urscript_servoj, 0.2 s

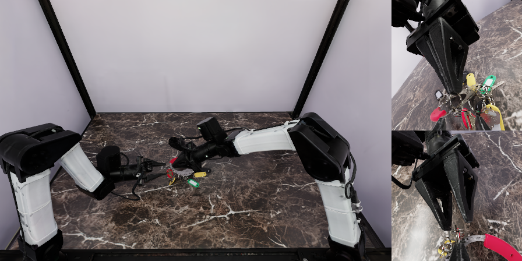R joints 50 122 82 0 -40 -25, 290 72 95, -7 86 -50, 100 4 -6, 2. L joints -25 111 27 71 50 42, 283 121 78, 23 -96 -15, -85 -12 -52, 28. Camera -171 2 656, 76 0 -65, -1 -100 0
servoj([0.8755, 2.1291, 1.4284, -0.0053, -0.6897, -0.4281]) # right
rq_move(250) # right
servoj([-0.4423, 1.9397, 0.4627, 1.2426, 0.8754, 0.7401]) # left
rq_move(176) # left

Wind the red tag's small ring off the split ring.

rq_move(255) # right
servoj([-0.4309, 1.9755, 0.4826, 1.2682, 0.9218, 0.7312]) # left
rq_move(177) # left
